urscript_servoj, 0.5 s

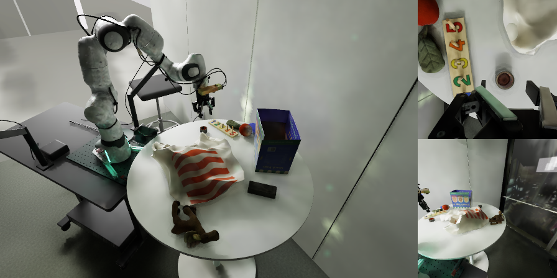R joints 33 5 22 -132 -27 136 -79, 339 404 115, 23 -14 -96, -45 -89 2, 67. Camera 941 -609 857, -39 68 -62, 87 50 0
servoj([0.5817, 0.0929, 0.3829, -2.3052, -0.4660, 2.3811, -1.3803])
rq_move(59)

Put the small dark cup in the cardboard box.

servoj([0.5977, 0.0897, 0.3887, -2.3587, -0.4914, 2.4326, -1.2729])
rq_move(56)
